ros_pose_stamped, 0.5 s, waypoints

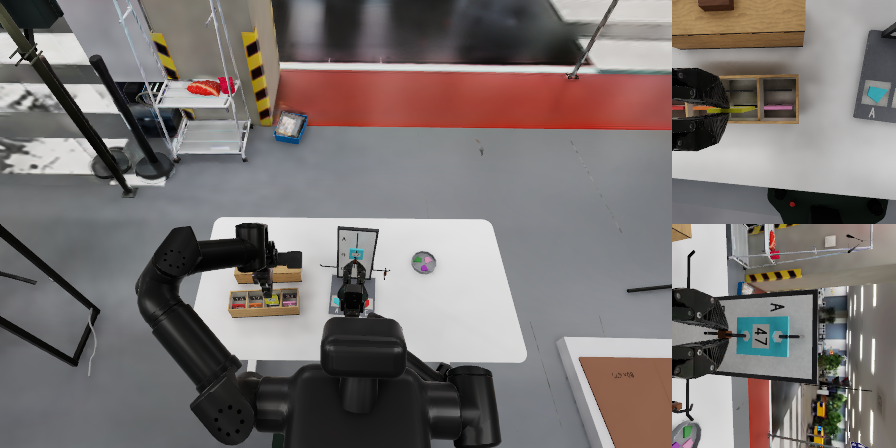R 465 -3 243, 98 -4 -19, -4 -100 1, 10. L 396 281 138, -12 -1 -99, -99 -9 12, 5. Camera -123 37 1324, 57 2 -82, 4 -100 0
right_pose: {position: {x: 0.4653, y: -0.0034, z: 0.2427}, orientation: {x: 0.771, y: -0.015, z: 0.637, w: 0.016}}
right_gripper: {position: 0.0098}
left_pose: {position: {x: 0.3965, y: 0.2812, z: 0.1382}, orientation: {x: 0.737, y: -0.673, z: -0.039, w: 0.046}}
left_gripper: {position: 0.0052}

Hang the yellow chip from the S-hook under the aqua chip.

right_pose: {position: {x: 0.4647, y: -0.0036, z: 0.2425}, orientation: {x: 0.770, y: -0.016, z: 0.637, w: 0.017}}
right_gripper: {position: 0.0000}
left_pose: {position: {x: 0.3951, y: 0.2831, z: 0.1582}, orientation: {x: 0.737, y: -0.673, z: -0.039, w: 0.045}}
left_gripper: {position: 0.0000}
